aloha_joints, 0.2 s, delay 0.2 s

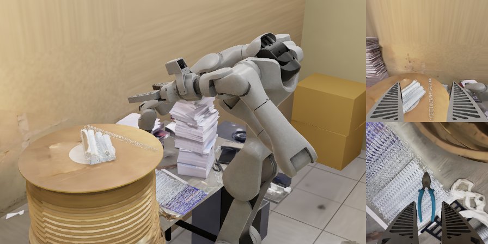R joints -8 9 -127 -48 11 -13 49, 555 63 83, 21 -2 -98, 65 75 13, 61. L joints 139 8 -138 -167 -140 63 2, 272 337 638, 95 1 -33, 2 -100 2, 119. Camera -740 1489 1255, 53 -73 -43, -81 -59 0
[2.430, 0.142, -2.404, -2.921, -2.438, 1.104, 0.039, 0.99, -0.141, 0.150, -2.216, -0.840, 0.199, -0.229, 0.850, 0.51]

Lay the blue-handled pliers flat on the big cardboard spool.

[2.430, 0.142, -2.404, -2.921, -2.438, 1.104, 0.039, 0.99, -0.258, 0.189, -2.139, -0.661, 0.069, -0.143, 0.884, 0.52]
